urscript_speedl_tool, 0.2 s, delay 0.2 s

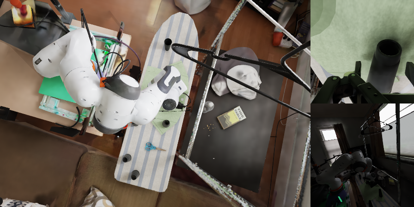R 109 1271 341, 12 82 56, -98 -1 21, 66. Camera 1425, 0 99 16, 100 0 0

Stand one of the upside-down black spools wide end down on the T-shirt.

speedl(in_tool([0.007, -0.002, 0.011, -0.02, 0.01, -0.03]), a=5)
rq_move(87)
